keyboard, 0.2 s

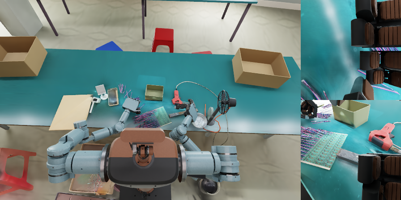R 256 1097 624, -75 58 31, -65 -61 -46, 144, tips -79 -43 124, -125 -203 92, -100 -217 86, -14 -82 62, 5 -92 53. L -100 1198 672, -4 100 -2, -3 1 100, 0, tips -72 87 95, -66 99 98, -38 89 78, -12 82 62, 8 92 54. Camera 1219, 1 85 53, 100 -2 0

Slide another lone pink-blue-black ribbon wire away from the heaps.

L> a1 f8 s1
